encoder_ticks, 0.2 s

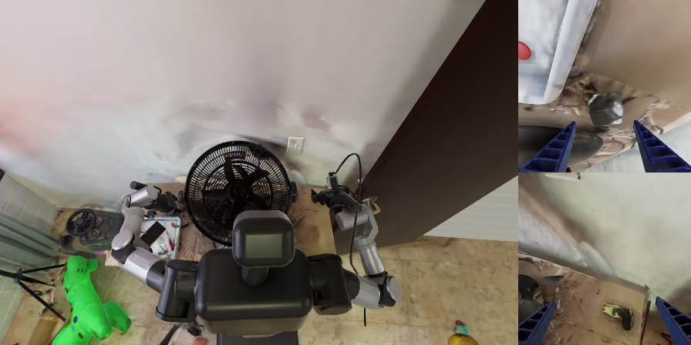R joints 0 -48 -14 -126 -50 60 -85, 447 -329 227, 80 19 -57, 25 -97 1, 103. L joints -40 58 -35 -54 97 61 -11, 457 360 43, 24 -33 -91, 90 44 7, 63. Camera -152 6 1390, 51 -3 -86, -4 -100 2
2051,1497,1894,612,1478,2733,1081,103,1592,2712,1655,1436,3149,2745,1921,63

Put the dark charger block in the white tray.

2051,1497,1894,612,1478,2733,1081,103,1567,2668,1646,1505,3142,2741,1952,62
